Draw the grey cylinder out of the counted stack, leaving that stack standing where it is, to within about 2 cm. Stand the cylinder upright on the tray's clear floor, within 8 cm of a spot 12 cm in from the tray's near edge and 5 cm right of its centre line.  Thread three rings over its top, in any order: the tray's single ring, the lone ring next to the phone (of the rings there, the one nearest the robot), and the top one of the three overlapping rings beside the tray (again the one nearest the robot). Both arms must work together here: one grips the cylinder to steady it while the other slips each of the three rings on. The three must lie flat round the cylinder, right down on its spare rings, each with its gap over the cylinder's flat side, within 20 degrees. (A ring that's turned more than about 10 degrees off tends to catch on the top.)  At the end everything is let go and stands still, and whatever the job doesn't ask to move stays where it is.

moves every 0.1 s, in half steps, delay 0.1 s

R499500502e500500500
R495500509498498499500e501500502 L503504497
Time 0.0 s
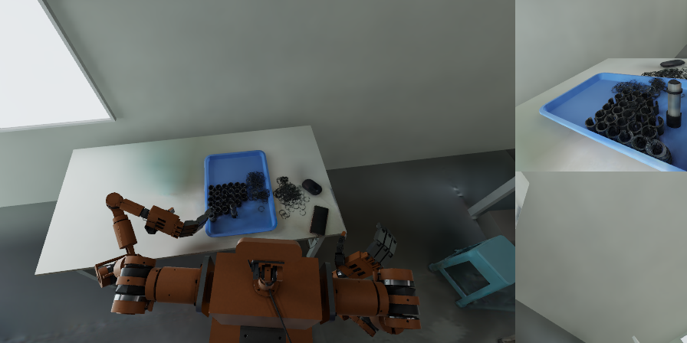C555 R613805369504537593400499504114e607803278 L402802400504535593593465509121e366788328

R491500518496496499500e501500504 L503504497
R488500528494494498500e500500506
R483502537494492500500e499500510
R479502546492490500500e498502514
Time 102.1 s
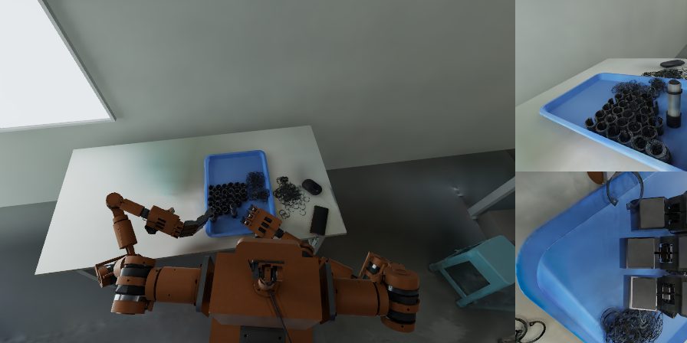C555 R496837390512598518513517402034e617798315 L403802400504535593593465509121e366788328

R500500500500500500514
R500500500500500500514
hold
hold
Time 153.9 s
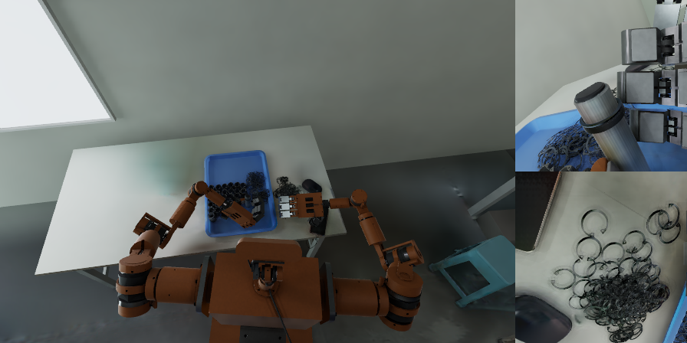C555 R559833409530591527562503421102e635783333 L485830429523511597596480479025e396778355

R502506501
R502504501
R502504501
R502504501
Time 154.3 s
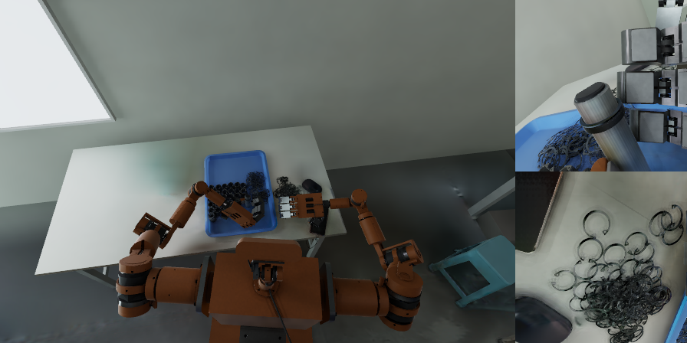C555 R559835409530591527562503422102e635783333 L485830429523511597596480479025e396778355

R500504500500498500500
R500504500
R502504501
R502504501
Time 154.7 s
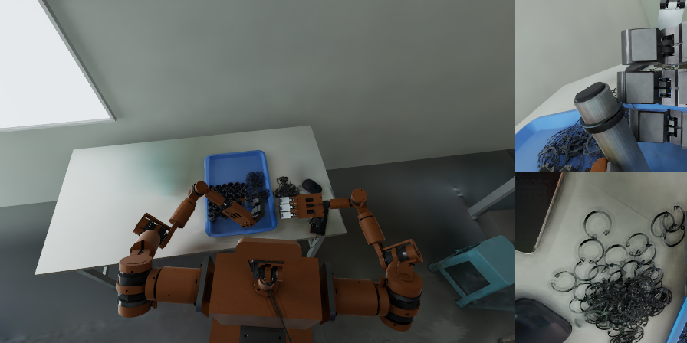C555 R560836409530591527563503422102e635783334 L485830429523511597596480479025e396778355

R502504501
R502504501498498499500
R500504500
R500502500
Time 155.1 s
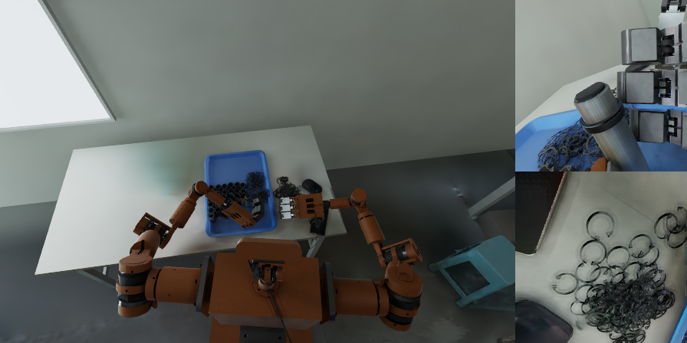C555 R560836409530592527564502423102e634782334 L485830429523511597596480479025e396778355

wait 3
R498500499
R496500499
R494502498
R496502499
R498502499
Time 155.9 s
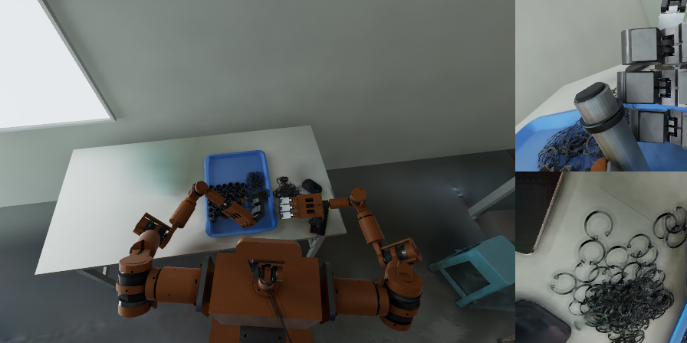C555 R560837409530592527564502423102e634782335 L485830429523511597596480479025e396778355

R498504499
R498504499
R500502500
R500504500
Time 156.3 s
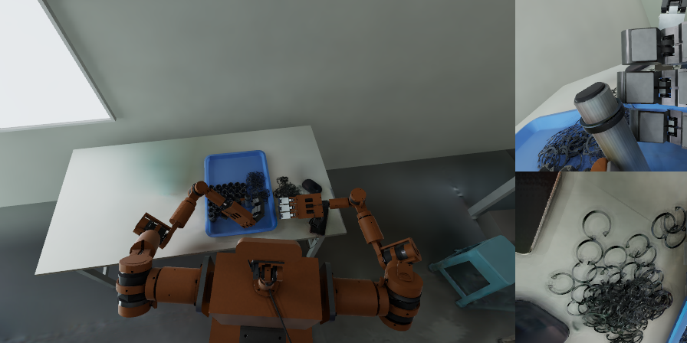C555 R559837410530592527564502423102e634783335 L485830429523511597596480479025e396778355

R500504500
R500504500
R500506500
R498506499
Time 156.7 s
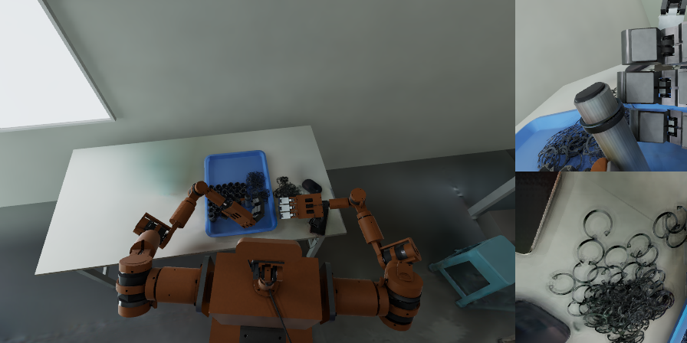C555 R559837410529592527564503423102e633783335 L485830429523511597596480479025e396778355

R500500500
R500500500
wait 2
R501500490
R503500482
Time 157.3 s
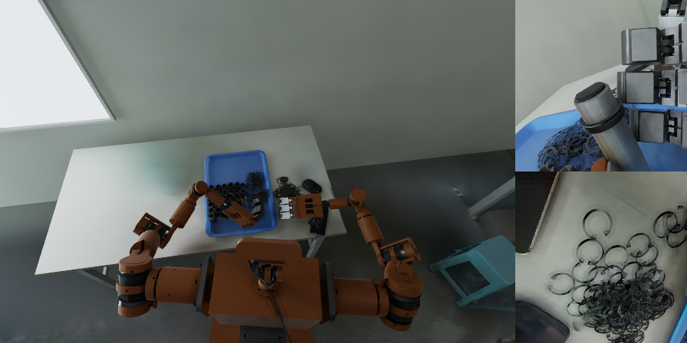C555 R559838410529592528564503423102e633783334 L485830429523511597596480479025e396778355

R501502482
R504502485
R504500485
R504500485
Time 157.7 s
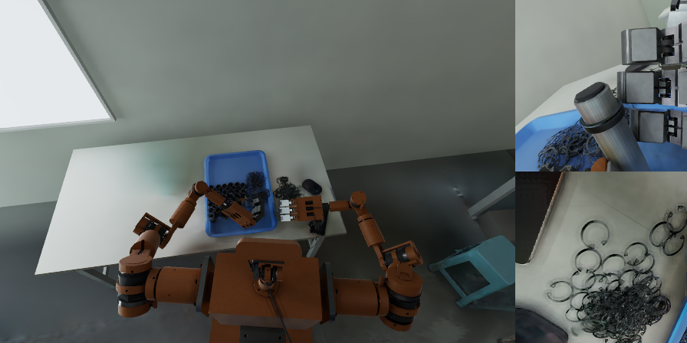C555 R559838406529592528564503423102e635784332 L485830429523511597596480479025e396778355

R503500488
R503500488
R503502488
R505502491
